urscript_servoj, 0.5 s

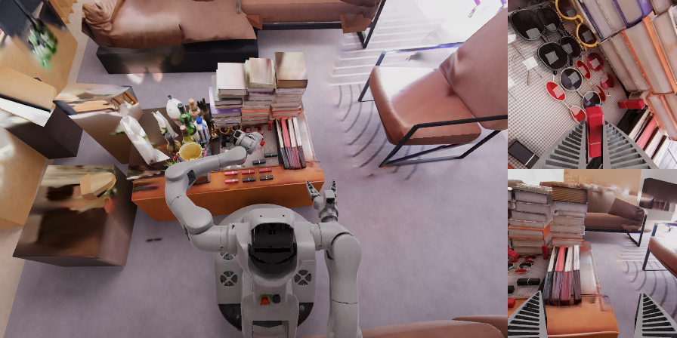R joints -127 3 9 -163 5 -17 5, 342 -277 203, 93 -4 -36, -3 -100 4, 119. L joints -15 39 84 -112 -146 -42 61, 641 28 134, 59 -15 -80, 65 -50 57, 18. Camera -192 44 1383, 46 0 -89, -2 -100 -1
servoj([-2.2147, 0.0551, 0.1613, -2.8496, 0.0795, -0.3006, 0.0814]) # right
rq_move(2) # right
servoj([-0.2691, 0.6853, 1.4684, -1.9503, -2.5462, -0.7414, 1.0714]) # left
rq_move(216) # left

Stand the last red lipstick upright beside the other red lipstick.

rq_move(4) # right
servoj([-0.4910, 0.6411, 1.8813, -1.9335, -2.1171, -0.5723, 0.9461]) # left
rq_move(231) # left
